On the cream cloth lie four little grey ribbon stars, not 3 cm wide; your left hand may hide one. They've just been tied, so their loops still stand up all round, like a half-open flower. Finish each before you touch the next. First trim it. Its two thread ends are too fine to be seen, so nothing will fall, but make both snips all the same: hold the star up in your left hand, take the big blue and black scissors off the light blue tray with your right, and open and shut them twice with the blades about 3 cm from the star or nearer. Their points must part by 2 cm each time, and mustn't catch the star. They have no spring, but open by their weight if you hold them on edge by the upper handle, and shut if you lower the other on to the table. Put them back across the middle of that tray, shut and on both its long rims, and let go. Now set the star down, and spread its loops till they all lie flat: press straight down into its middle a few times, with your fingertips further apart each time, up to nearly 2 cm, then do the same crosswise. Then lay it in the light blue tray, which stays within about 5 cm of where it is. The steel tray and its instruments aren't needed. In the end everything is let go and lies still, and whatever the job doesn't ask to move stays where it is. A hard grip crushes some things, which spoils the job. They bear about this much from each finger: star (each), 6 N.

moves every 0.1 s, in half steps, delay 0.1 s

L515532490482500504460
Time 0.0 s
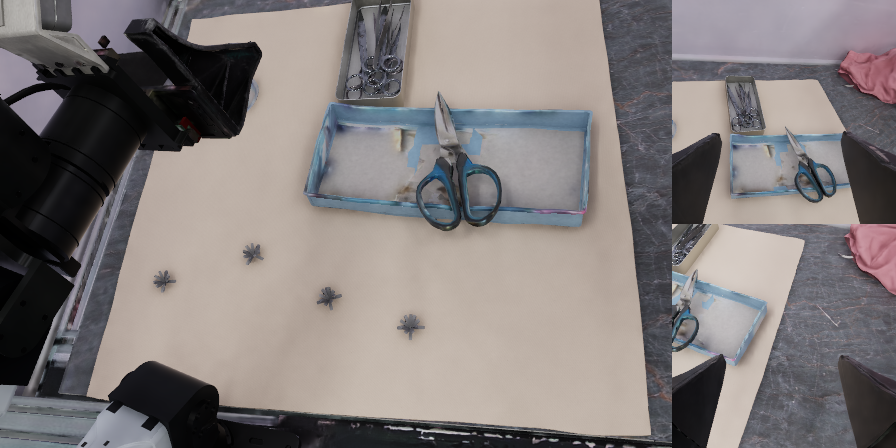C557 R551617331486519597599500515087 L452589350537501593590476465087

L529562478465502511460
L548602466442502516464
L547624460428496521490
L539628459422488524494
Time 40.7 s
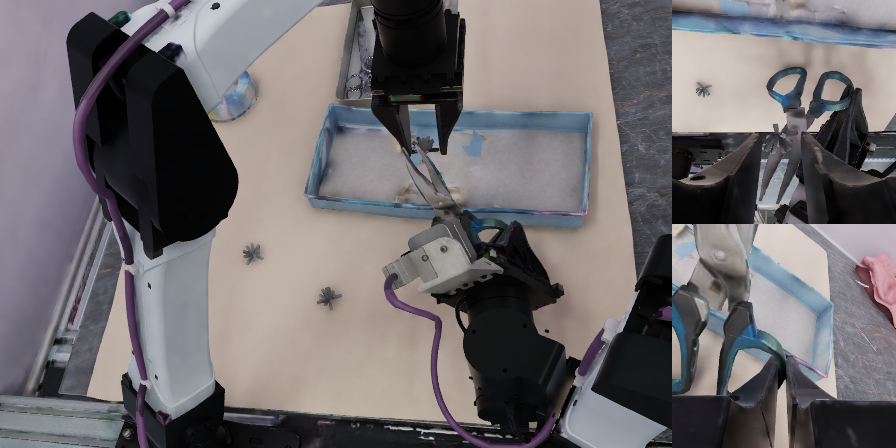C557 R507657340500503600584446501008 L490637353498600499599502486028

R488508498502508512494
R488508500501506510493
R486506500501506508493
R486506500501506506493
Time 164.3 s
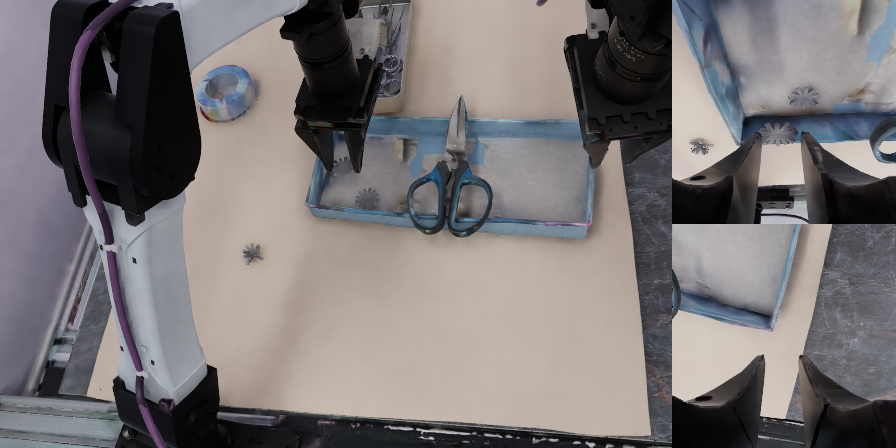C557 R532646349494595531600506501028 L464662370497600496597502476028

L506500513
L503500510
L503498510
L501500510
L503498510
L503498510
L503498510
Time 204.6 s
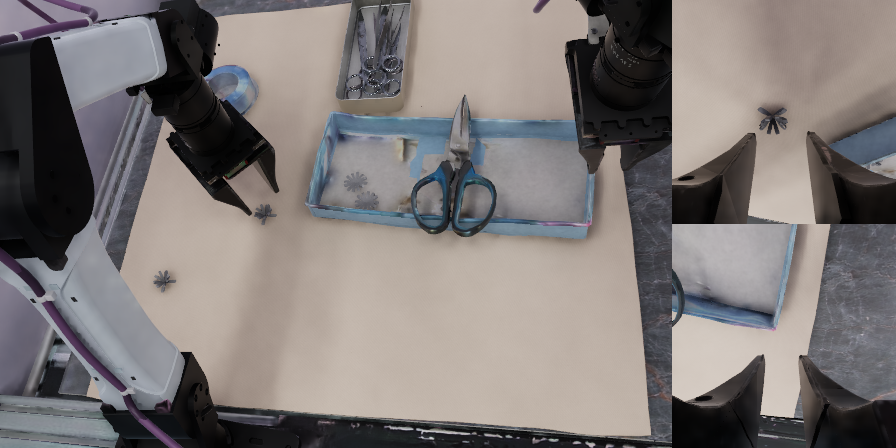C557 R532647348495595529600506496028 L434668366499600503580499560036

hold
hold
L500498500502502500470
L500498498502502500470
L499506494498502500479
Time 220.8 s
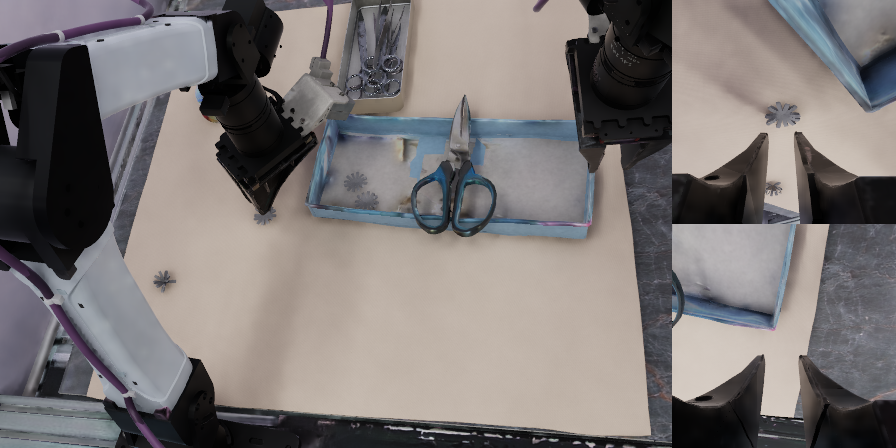C557 R532647349496595529600506496028 L438669364500600504560503420018

L499486506
L499486506
L499486506
L499486506
L501486506
L501486504
L501488504
L499490504
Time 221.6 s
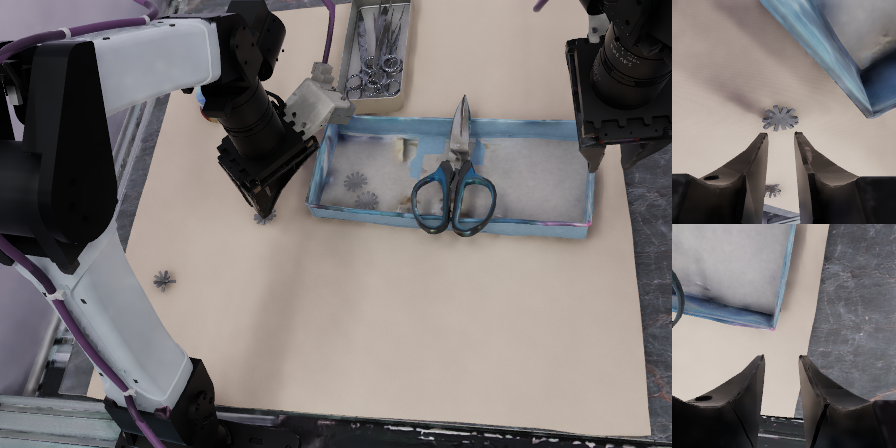C557 R532647349496595529600506496028 L438670364499600503560503420018

L498494502
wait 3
L500508500496500501500
L498516498494500503500
L498520496492500503500
L497526494490500503500
L497530494488500504500
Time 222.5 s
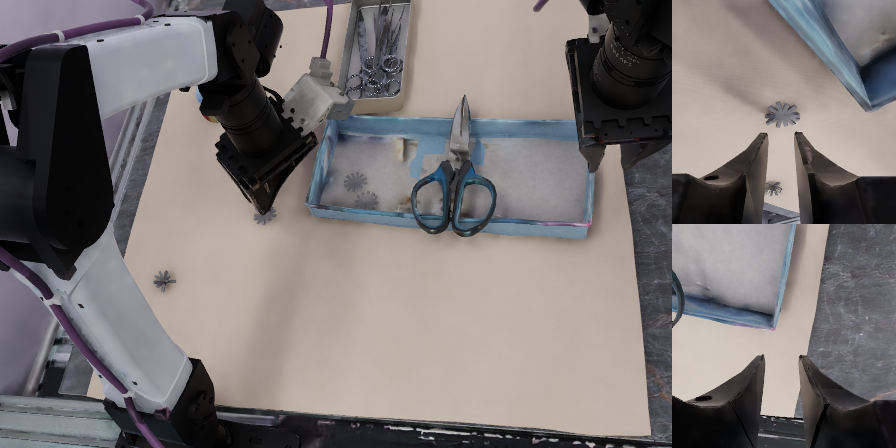C557 R532647349496595529600506496028 L438669364500600505560504420018

L497532492488500504500
L497528494490500503500
L498524496492500503500
L498520496492500503500
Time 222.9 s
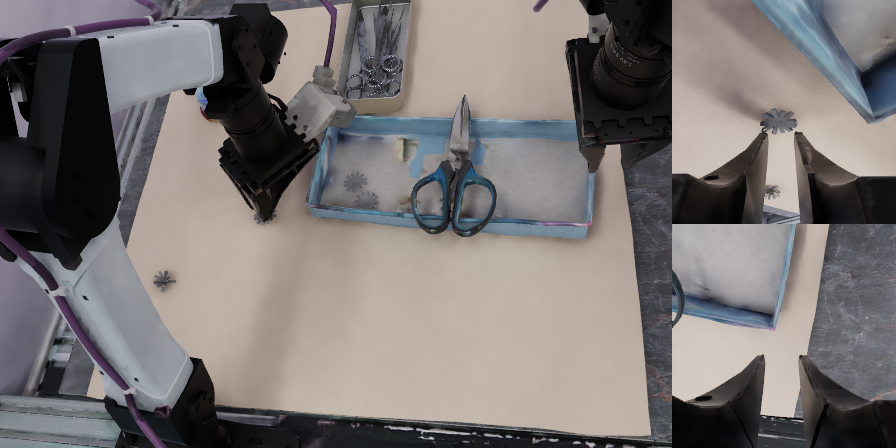C557 R532647349496595529600506496028 L437671364499600501560502420018

L498520498492500503500
L498518498494500503500
L500516498
L500516498
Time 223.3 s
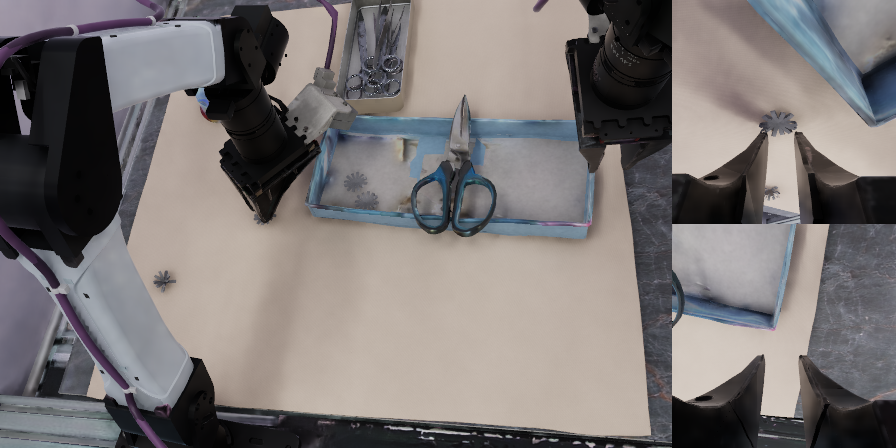C557 R532647349496595529600506496028 L437672363499600501560501420018

L498516498
L498514498
L500508498
L500508498
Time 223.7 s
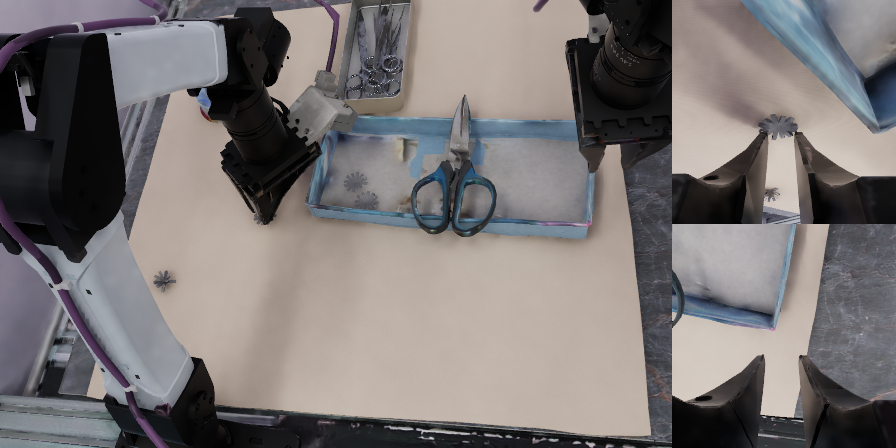C557 R532647349496595529600506496028 L437673363498600499560501420018

L500508498
L500506498
L499506496
L499506496
L501478508510500497500
L504450518519500493500
L505430522527500492500
L508410527535500491500
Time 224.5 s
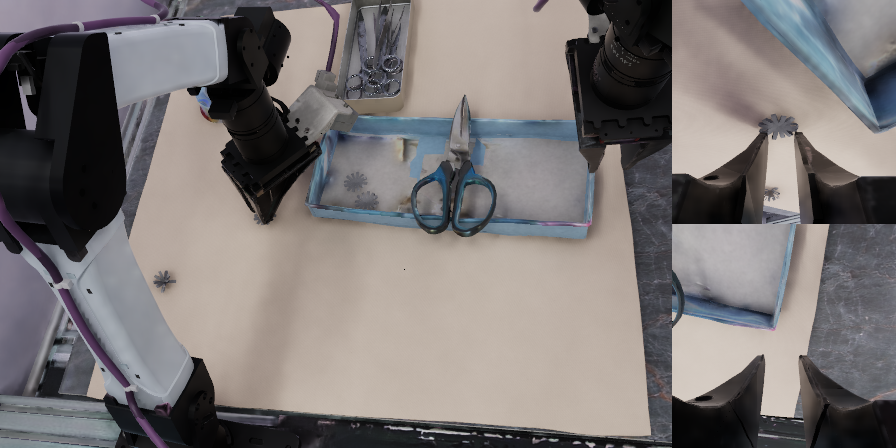C557 R532647349496595529600506496028 L437672364498600500560501420018

L505422524529478490521
L500448516519454489521
L495486509504416487515
L491506507496386486500
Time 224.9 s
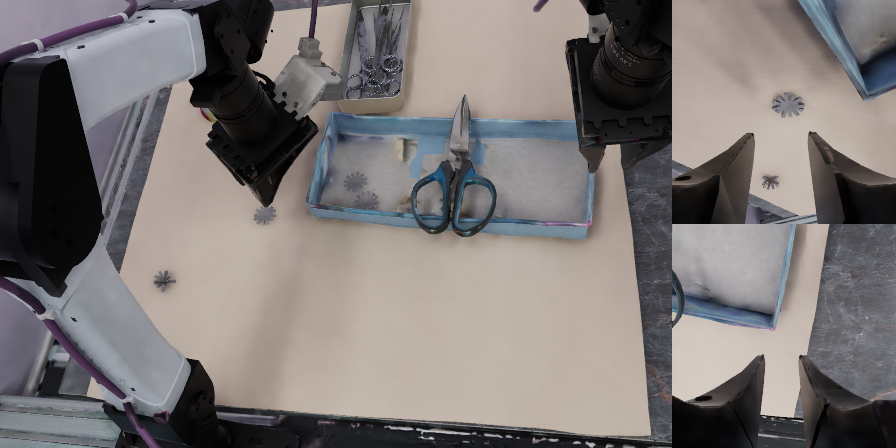C557 R532647349496595529600506496028 L438664366501599511569508428038

L491520505493382489500
L496526502491390491500
L502514502495426493500
L505498507501454496500
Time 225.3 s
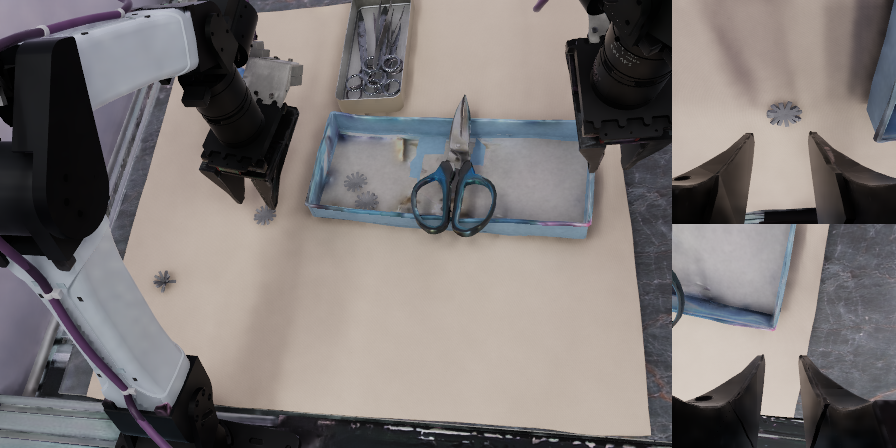C557 R532647349496595529600506496028 L436668366499600506594503466039

L504486512506476497500
L502484514508488497500
L500484514508494497500
L500484514508496497500
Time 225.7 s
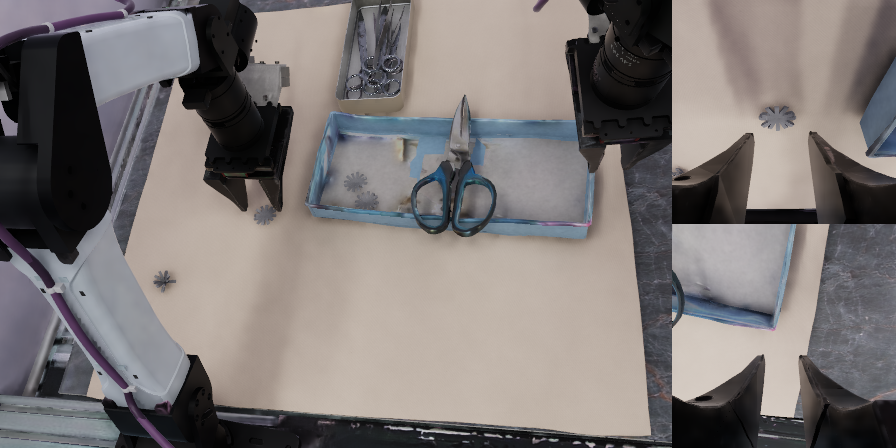C557 R532647349496595529600506496028 L436670365498600503599502484039

L500484514508498497500
L502486512506498497500
L501488508
L502490504
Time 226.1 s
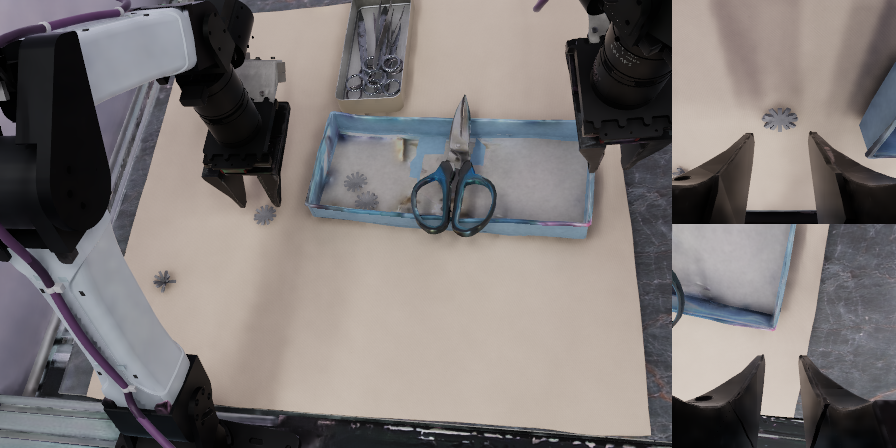C557 R532647349496595529600506496028 L436669366499600505599502485039

L502492502
L502494500
L502496500
hold
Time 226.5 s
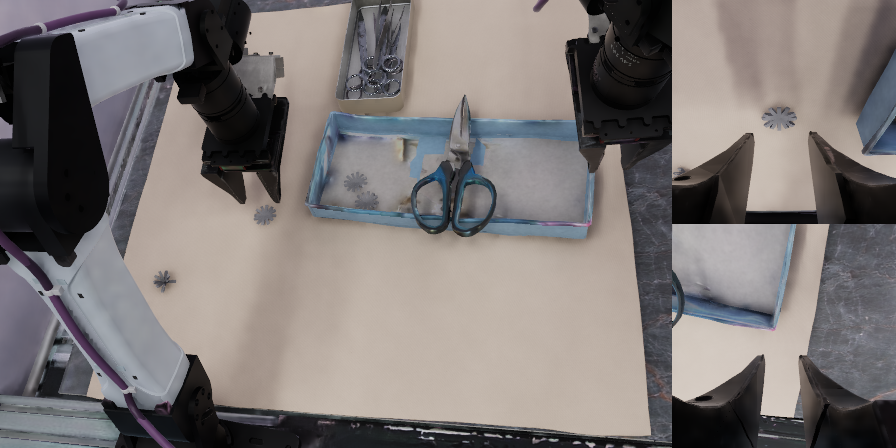C557 R532647349496595529600506496028 L436668367499600506599501486039

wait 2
L499510494496502502500
L499520492492502503500
L498528488490502503500
L498538484486502504500
L498542482484502504500
L498546482482502504500
L498540482484502504500
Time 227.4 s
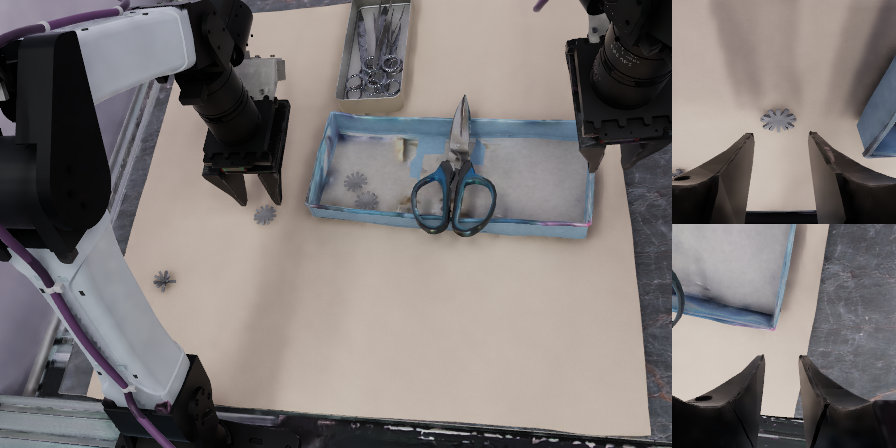C557 R532647349496595529600506496028 L436669366499600504599501486039

L498534484486502504500
L498528488490502503500
L498524488490502503500
L499524490492502503500
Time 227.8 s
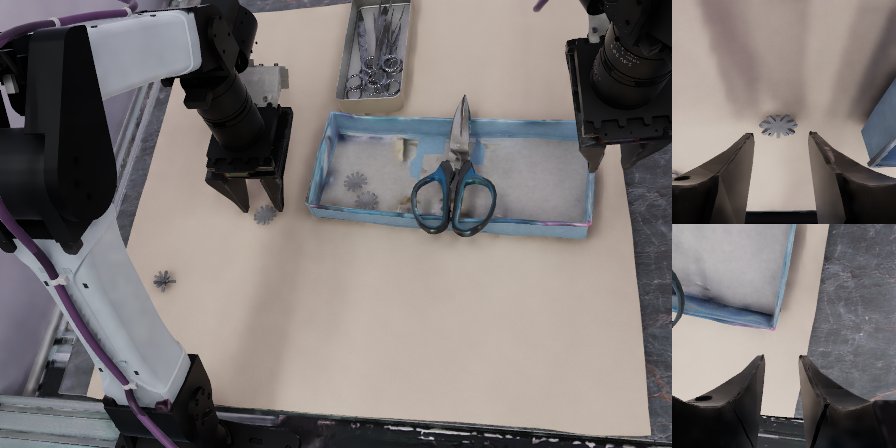C557 R532647349496595529600506496028 L436671366499600502599501486039

L499524490492502503500
L499524490492502503500
L497520490492500503500
L497514492
L497506494
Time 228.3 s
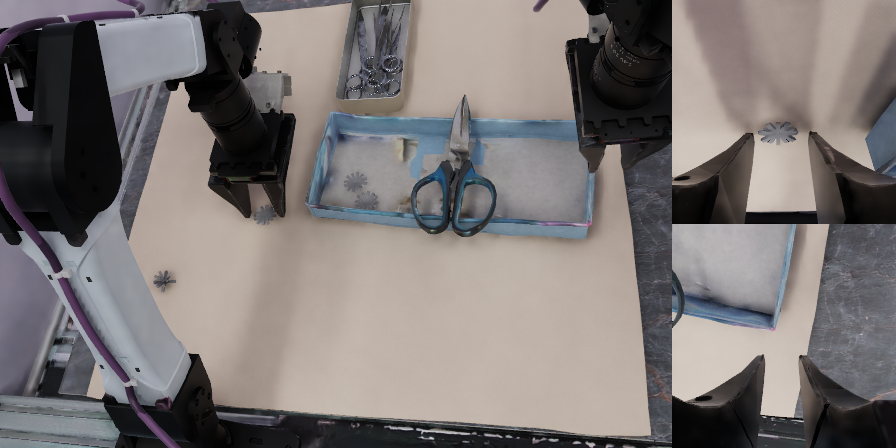C557 R532647349496595529600506496028 L436674365499600498599501486039

hold
hold
L499500496
L499500496
L499500496
hold
L498500496
L498500496
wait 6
L499500496498502500487
L499500496498502500487
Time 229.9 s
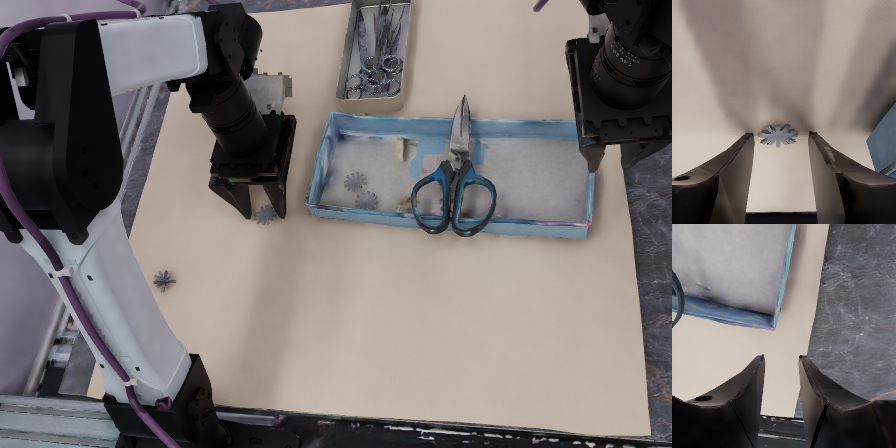C557 R532647349496595529600506496028 L436674365499600498599501486037

L498500498500502500490
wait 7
L500466498
L502432500
L526396515
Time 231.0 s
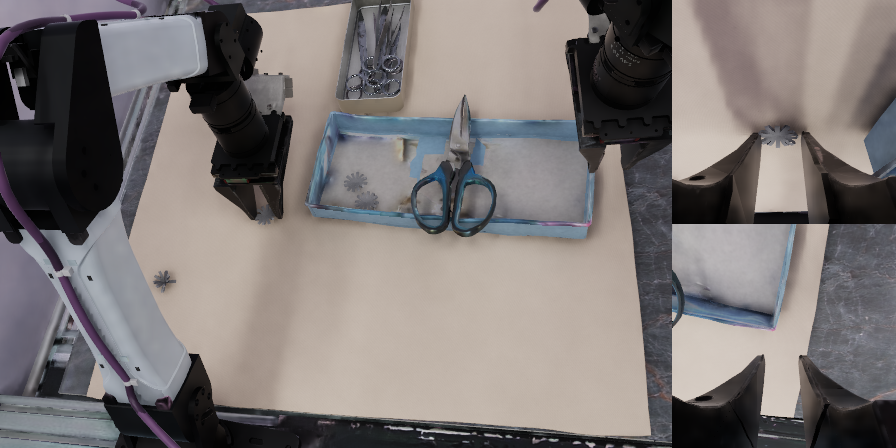C557 R532647349496595529600506496028 L436674365499600498599500486028

L553362533504504499500
L594368558508506499500
L620394555504506498500
L631446545496506501500
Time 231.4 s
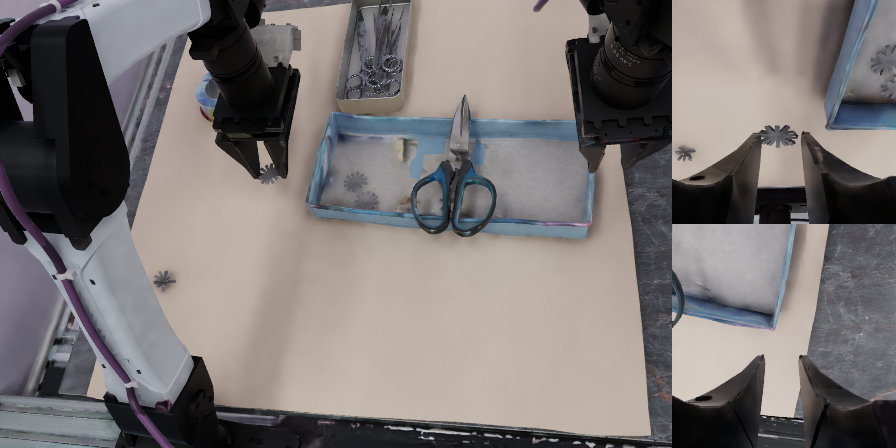C557 R532647349496595529600506496028 L445657371499600502598501482028

L632492539488502502500
L611524534486500504500
L595536532492498501500
L557534521
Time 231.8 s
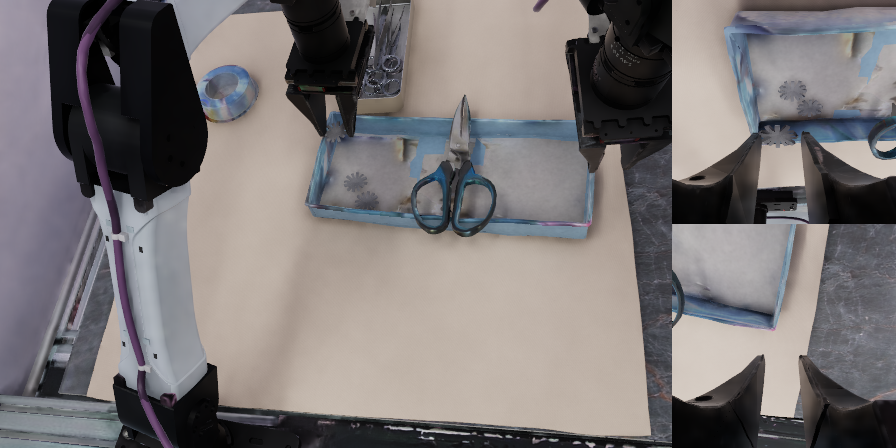C557 R532647349496595529600506496028 L465657379498600500597502475028

L532530512
L515514510
L510504513504496498500
L509504511
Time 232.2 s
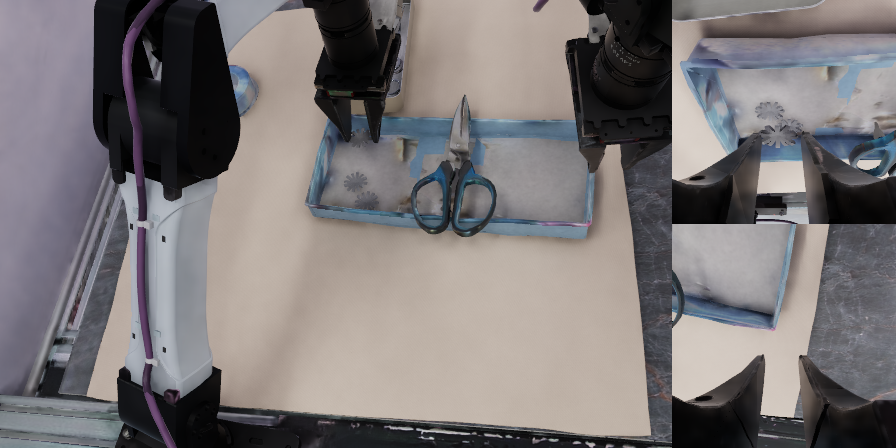C557 R532647349496595529600506496028 L470662379497600497597502476028

L507504509
L507504509
L507504509
L507502509
L505500509
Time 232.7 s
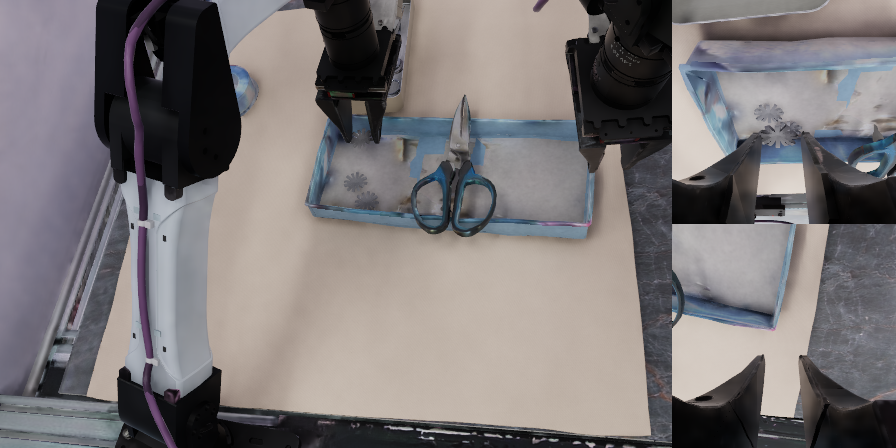C557 R532647349496595529600506496028 L470663379497600497597502477028

L505496509
L505492509
L505492507
L502494504
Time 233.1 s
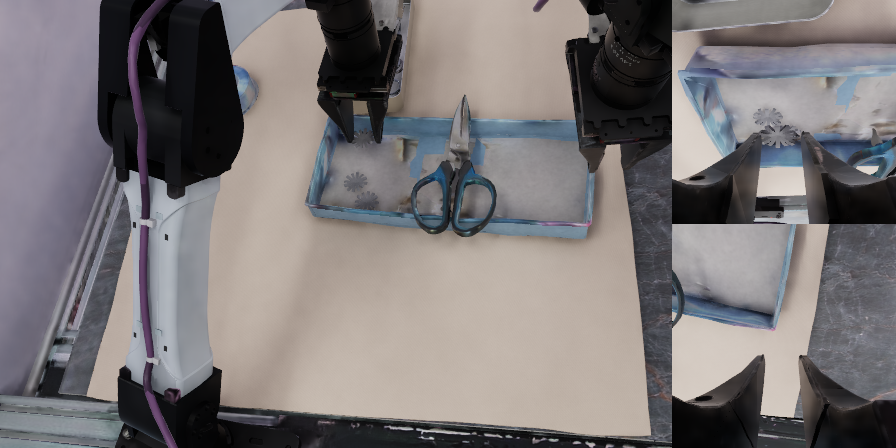C557 R532647349496595529600506496028 L470663380497600497597502477028

L502496502
hold
hold
hold
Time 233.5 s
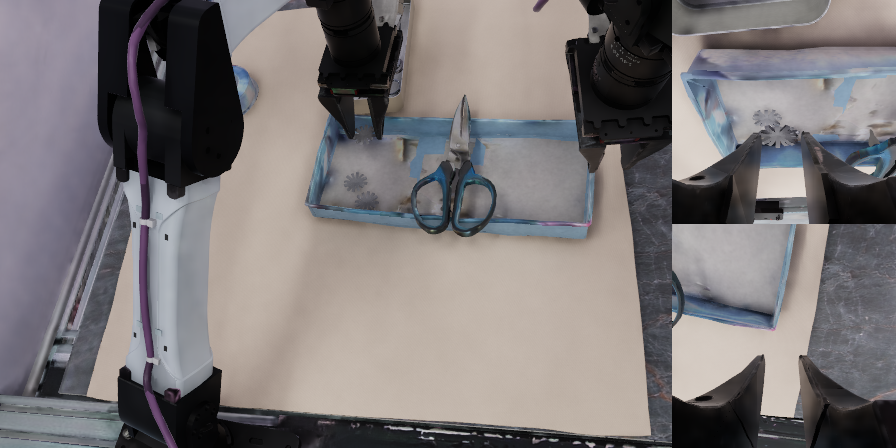C557 R532647349496595529600506496028 L471662381497600498597502477028

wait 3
L500514498
L500526500
L498544500
L498560496
L495566491
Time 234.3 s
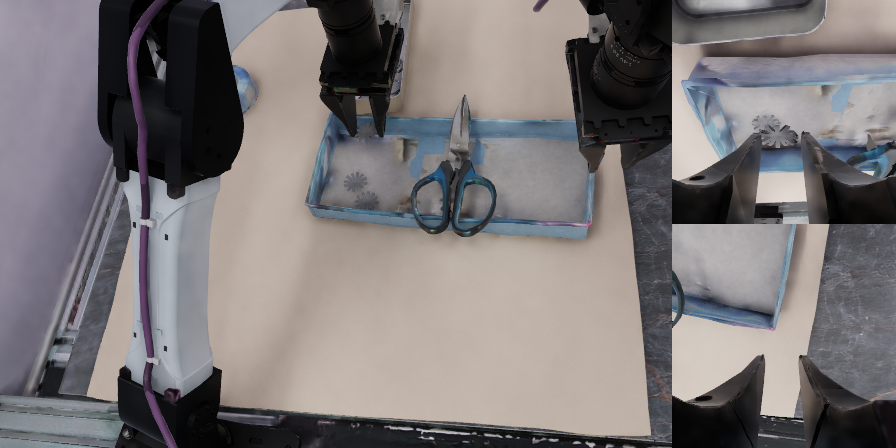C557 R532647349496595529600506496028 L471664382498600500597502477028

L497564492
L498548496
L498536496
L497526494
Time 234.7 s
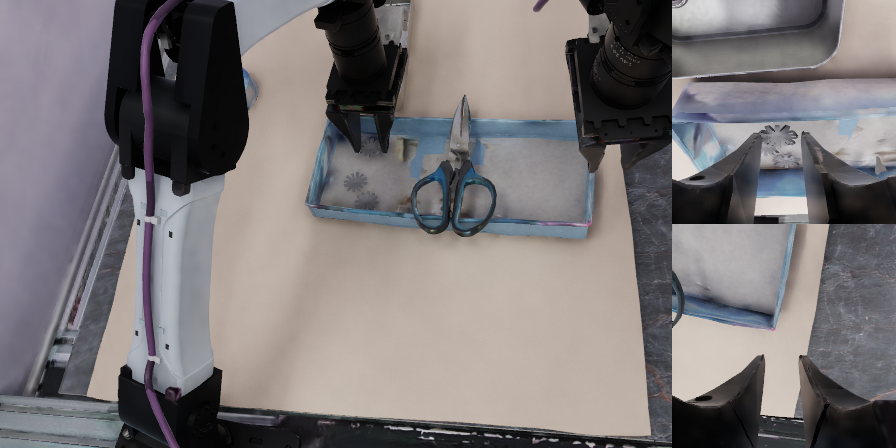C557 R532647349496595529600506496028 L471670382498600499597502477028

L495522493
L495518491
L494518489
L494518489
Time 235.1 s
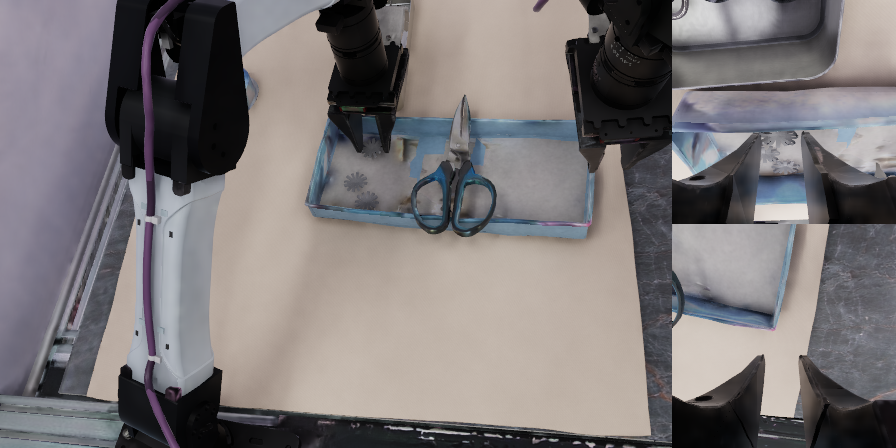C557 R532647349496595529600506496028 L471671382498600500597502477028

L492518487
L494516489
L495510493
L500504498
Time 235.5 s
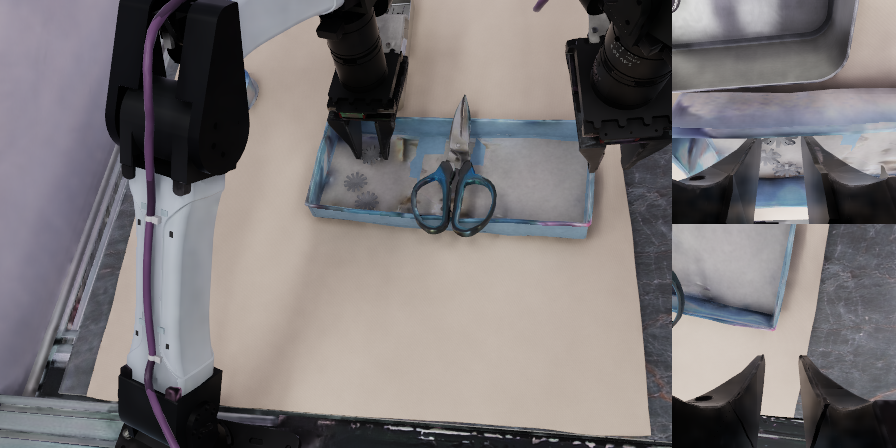C557 R532647349496595529600506496028 L471673381497600498597502477028

hold
hold
L500500500500500500506
L500500500500500500506
L500500500500500500505
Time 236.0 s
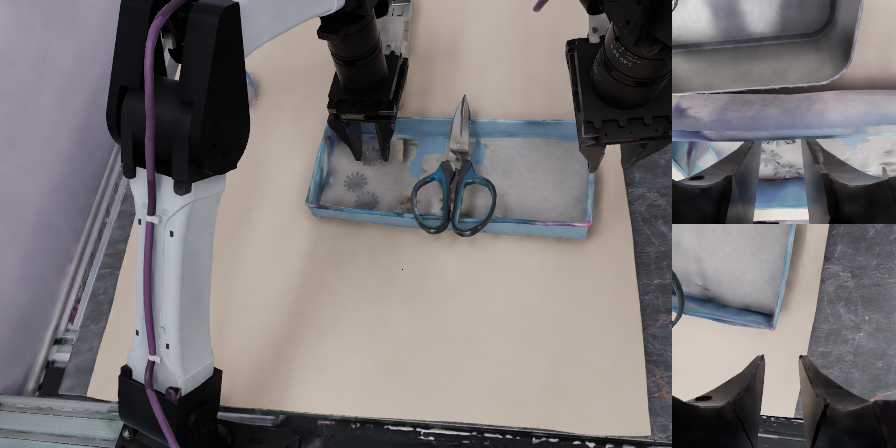C557 R532647349496595529600506496028 L470673381497600498597503477030

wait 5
L498466500
L496430499
R478492505500498500500 L466396486504494499500
R457482510500496500500 L439366478508490499500
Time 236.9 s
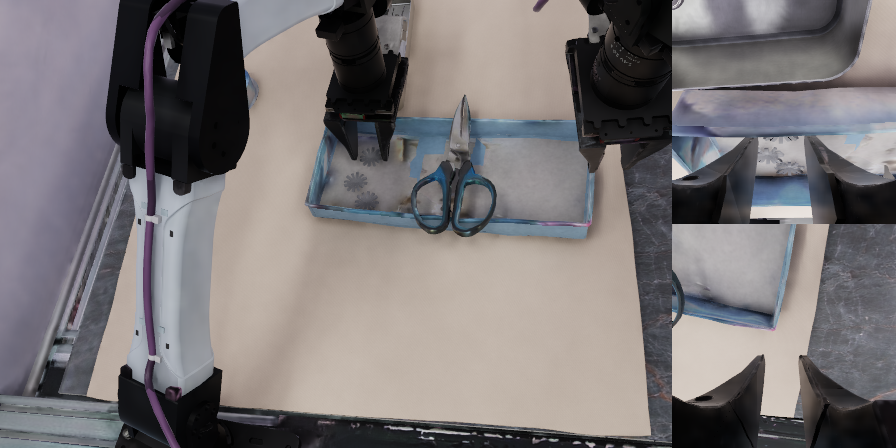C557 R532647349496595529600506496028 L470673380496600498597503477033

R420490520500494498500 L396370459512484498500
R390506520498492498500 L364384445514480500500
R377532514495490495500 L346422435514478502500
R380548510493492493500 L347456439517480504500
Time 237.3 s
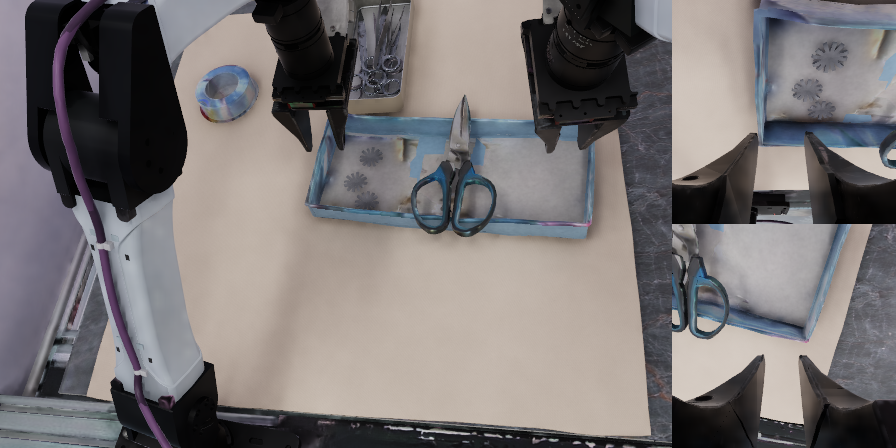C557 R520644354492594533600508500028 L456657374498600500599502487033

R410550508493498493500 L352480447519482506507
R433548509495500493500 L353490457523484505507
R470550500493504491500 L352494463525486507505
R491550495491504489500 L350496467527486507500
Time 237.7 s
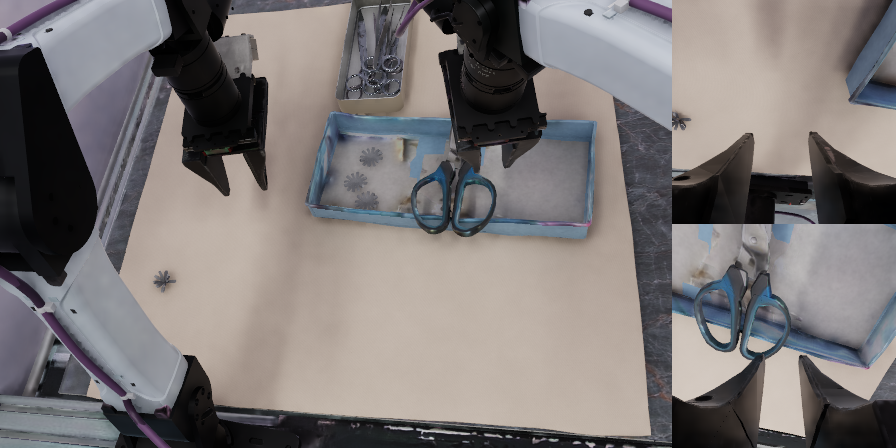C557 R505650356491595530600508505028 L436656363497600502600503500039

R501546492491504489500 L350502465527488509500
R503540492493502491500 L352510465525488509500
R501526494495502493500 L375516472523492509500
R501516494497502494500 L399520483521498507500
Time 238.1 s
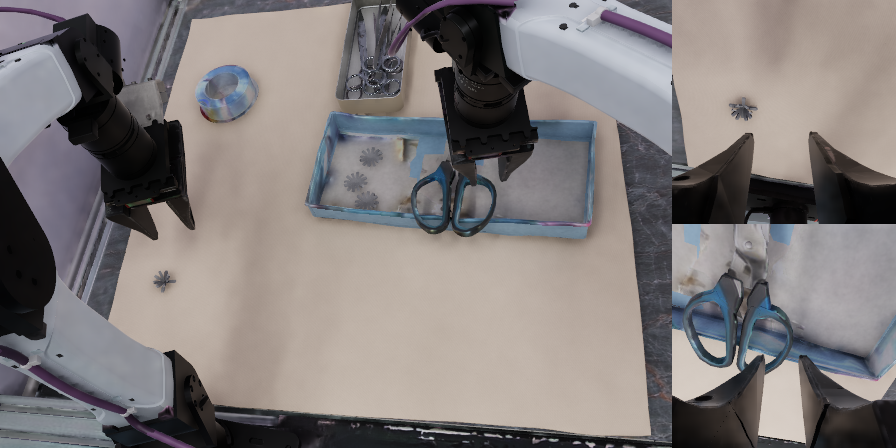C557 R504657356494596527600505504028 L410659353494599510599504516039

R501514494497502494500 L443528495509506505500
R499514494497500494500 L474532501500510500500
R501514494497500494500 L495528507496510497500
R501514494497500494500 L500530500491506495500
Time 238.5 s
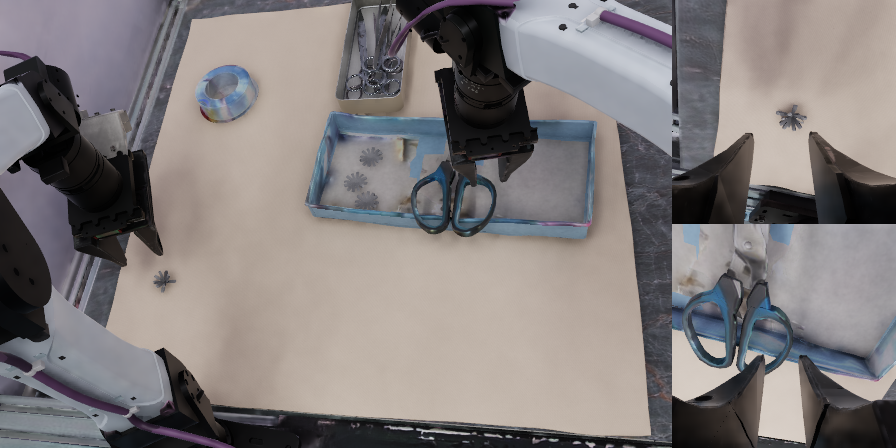C557 R504657356494596527600505503028 L400664349492599512598505519039

R499512494497500494500 L502518500494506497500
R499508494 L500506502
R498502496
R498496498 L499496504
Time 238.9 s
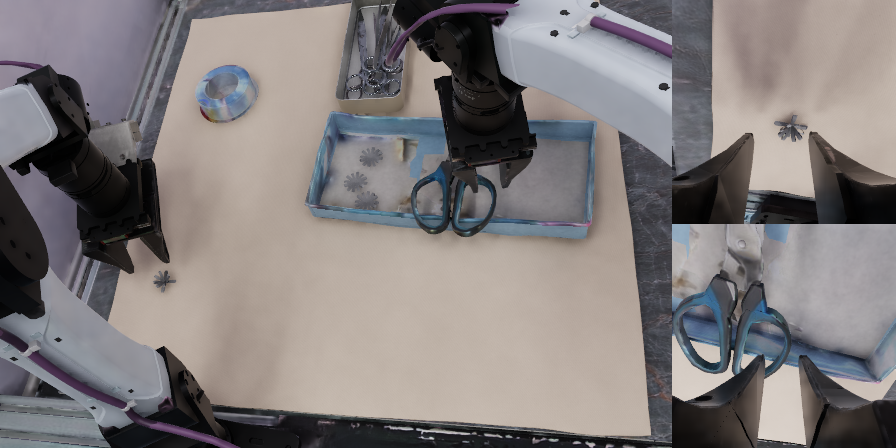C557 R504659355497597525600502503028 L401668349495600507598504517039

R500494502 L499496504
R500496502 L501496504
L501496504
L501496504
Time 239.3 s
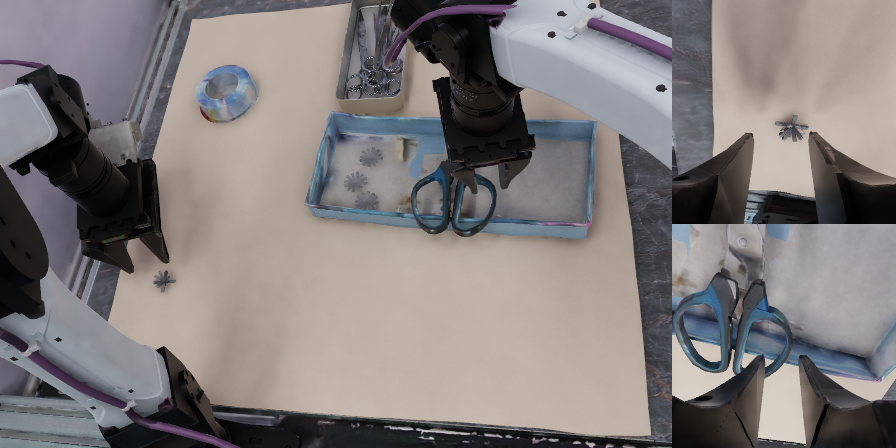C557 R504659355497597525600502503028 L400668349495600507599504516039

L498496502
L498496502
L498496502
L500496502
L500496502
L498496502
L498496502
L498496502
L500496502
L500496502
L498496502
L498498502
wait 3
L500496502
hold
R504508503498498498500 L512500496500522502500
R507518505496496497500 L521502487500542502500
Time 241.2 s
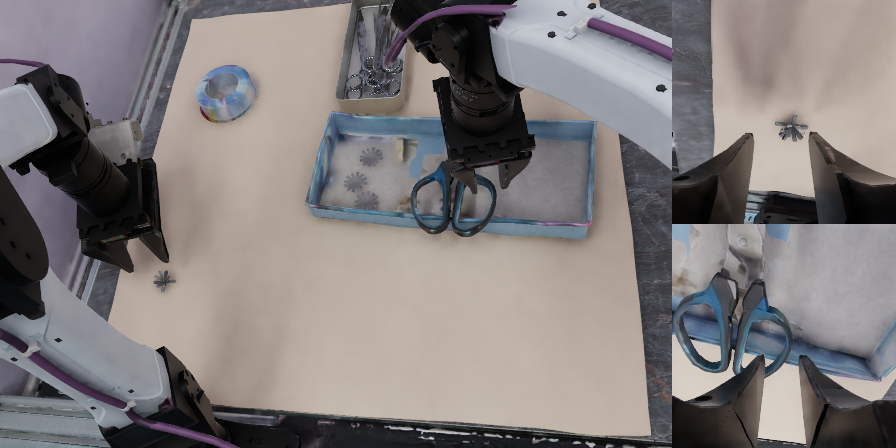C557 R504659355497597525600502503028 L400668349495600507599504515039

R508532503493496495500 L520506485498540502500
R510550499489496493500 L518514482494528501500
R513564490487496490500 L509522479492514499500
R513564490487496490500 L507526477490508497500
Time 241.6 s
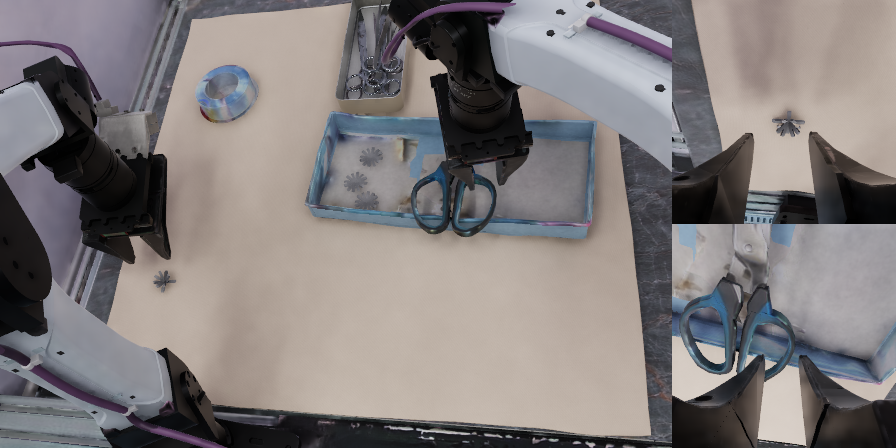C557 R503659356497597525600502503028 L402666350495599511600505500039

R511554491489496491500 L507528477488506498500
R513546492489496493500 L507528477487504496500
R511540493491496493500 L507530477487502496500
R511536493491496495500 L509532475487502496500
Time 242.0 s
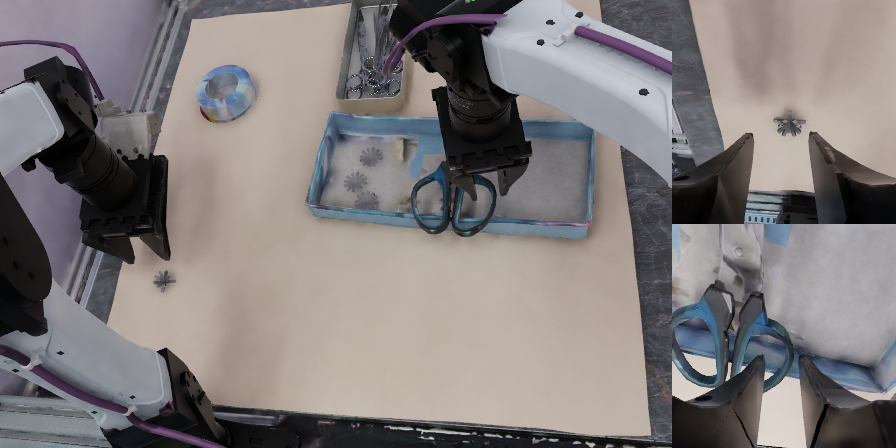C557 R503663355499597523600500504028 L402666350495599511600506498039

R509534493491496495500 L510540470483502494500
R511532494491498495500 L512548468479502493500
R511532493491496495500 L511552464477502493500
R509532493491496495500 L511552464477502493500
